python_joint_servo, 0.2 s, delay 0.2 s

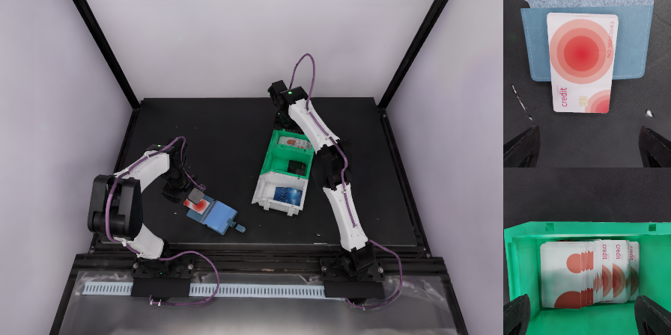R joints 25 144 143 -77 18 39, 500 -129 118, 31 -19 -93, -28 -95 10, 68. L joints -7 90 54 -55 3 111, 244 262 60, -4 -5 -100, -88 47 1, 66. Camera -182 -3 965, 51 3 -86, 2 -100 -2
right.servo_j([0.437, 2.517, 2.500, -1.346, 0.306, 0.675])
right.gripper.move(0.068)
left.servo_j([-0.123, 1.578, 0.943, -0.967, 0.056, 1.934])
left.gripper.move(0.066)

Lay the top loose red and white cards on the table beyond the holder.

right.servo_j([0.441, 2.516, 2.495, -1.343, 0.302, 0.673])
left.servo_j([-0.114, 1.632, 0.919, -0.938, 0.205, 1.977])
